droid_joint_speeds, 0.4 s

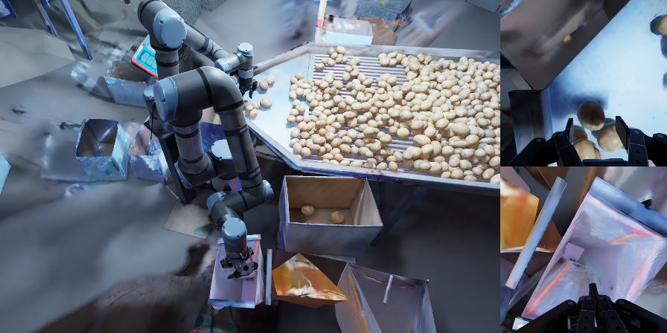R joints -197 -96 -139 -35 90 1, -234 -563 5, 1 0 -100, -95 32 0, 0. L joints -97 -99 -128 -42 90 -91, 415 68 35, 1 1 -100, 99 -10 1, 61. Camera -490 -894 1203, 41 43 -80, 72 -70 0

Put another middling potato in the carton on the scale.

[0.00, 0.00, 0.00, 0.00, 0.00, 0.00, 1.00, 0.00, -0.14, -0.04, 0.18, 0.00, 0.02, 0.31]
